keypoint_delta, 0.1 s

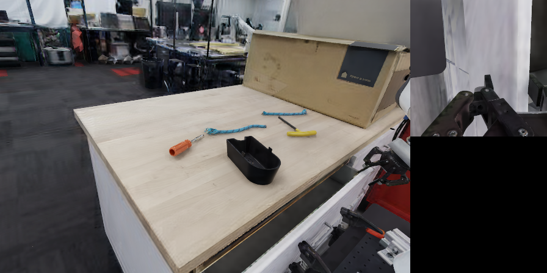R 609 447 626, -36 88 30, -52 -46 72, 47. Camera 385, 4 47 88, 100 -8 0

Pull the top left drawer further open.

R492472501503500497506508492
